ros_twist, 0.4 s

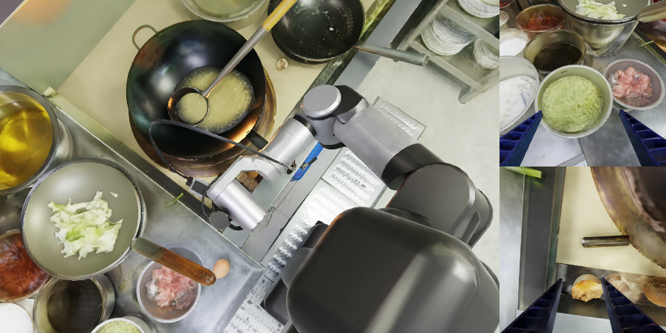R 329 -37 9, 24 3 -97, 17 -99 1, 54. L 246 418 174, 75 -31 -59, -38 -93 0, 103. Camera 212 4 981, 12 -17 -98, -80 -59 0

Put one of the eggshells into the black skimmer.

right_twist: {linear: {x: -0.027, y: -0.006, z: -0.031}, angular: {x: 0.00, y: 0.00, z: 0.00}}
right_gripper: {position: 0.055}
left_twist: {linear: {x: 0.000, y: 0.000, z: 0.000}, angular: {x: 0.00, y: 0.00, z: 0.00}}
left_gripper: {position: 0.103}
